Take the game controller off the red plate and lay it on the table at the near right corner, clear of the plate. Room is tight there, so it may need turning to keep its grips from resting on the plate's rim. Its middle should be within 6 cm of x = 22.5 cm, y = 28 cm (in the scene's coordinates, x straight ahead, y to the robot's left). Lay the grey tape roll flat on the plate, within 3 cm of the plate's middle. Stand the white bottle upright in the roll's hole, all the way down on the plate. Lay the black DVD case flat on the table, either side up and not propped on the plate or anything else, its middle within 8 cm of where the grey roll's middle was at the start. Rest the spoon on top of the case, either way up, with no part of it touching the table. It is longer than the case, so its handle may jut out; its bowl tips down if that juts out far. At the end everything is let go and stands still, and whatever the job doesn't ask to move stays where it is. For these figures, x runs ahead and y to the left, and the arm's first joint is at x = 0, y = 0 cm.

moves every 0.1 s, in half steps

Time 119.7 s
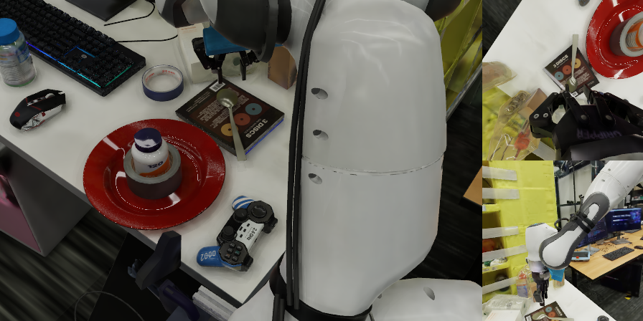C550 R499690459501600502402501480041e521566357

R499494476494500501500
R497494476494500501500
R498492478494500501500
R498492480
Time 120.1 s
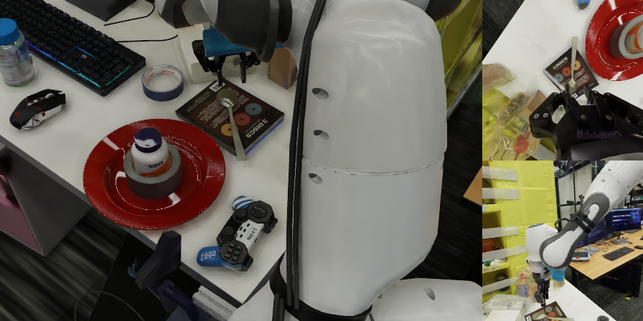C550 R499691457501600501402501480041e521565356

R499490486
R500492490
R499494494
hold
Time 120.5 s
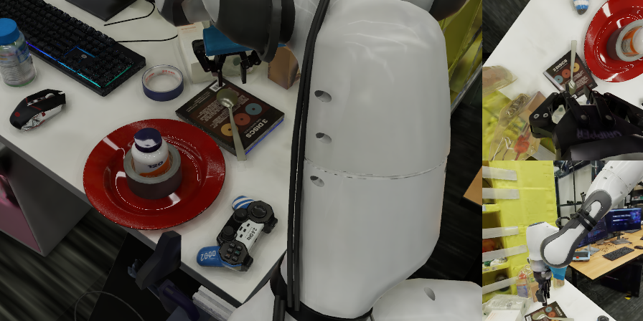C550 R499689456501600500402501480041e521564355

hold
hold
R498502502
R498502502
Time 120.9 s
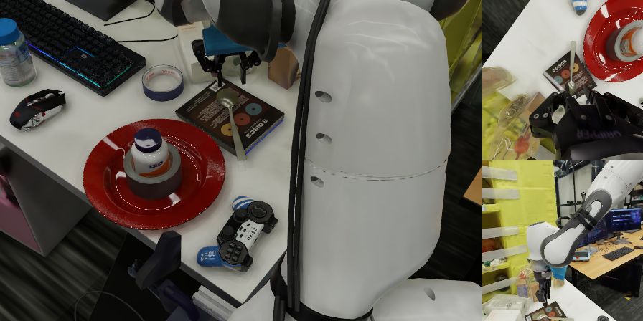C550 R499689455500600500402500480041e521564355

R499502504
R499502504
R499502504
R499502504
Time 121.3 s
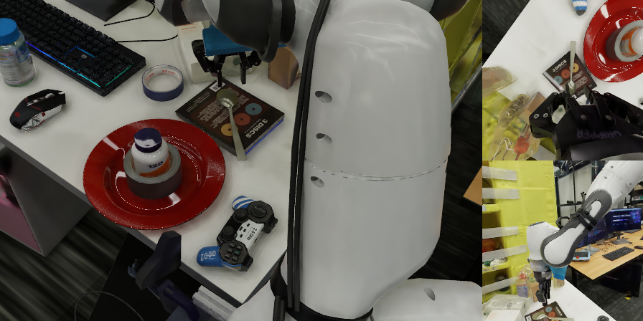C550 R499689455500600500402500480041e521564355

R499502504
R499502504
R501502504
R501502504
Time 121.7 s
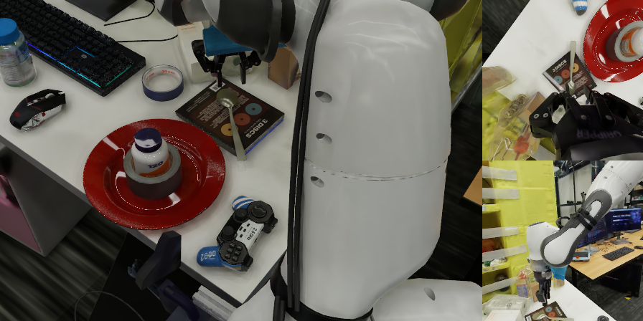C550 R499689455500600500402500480041e521564355

R499502504
R501502504
R501502504
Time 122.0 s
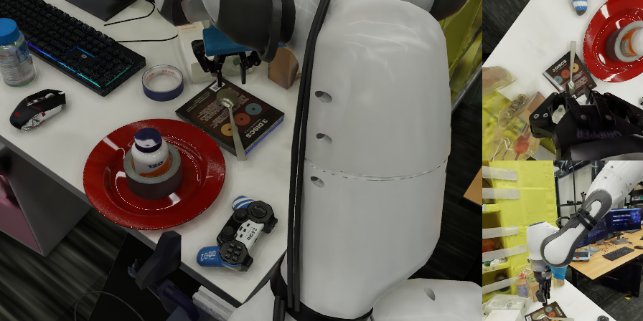C550 R499689455500600500402500480041e521564355

R501502504
R501502504
R501502504
R499502504
done
